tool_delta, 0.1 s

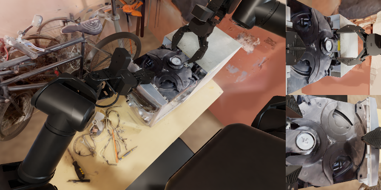R 168 510 425, -41 86 -30, -60 -1 80, 99. L 32 481 309, 67 54 51, 60 2 -80, 0. Camera 816, 0 91 42, 100 0 0

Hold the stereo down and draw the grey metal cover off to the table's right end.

R493501500500499502501 L482498503500496497500
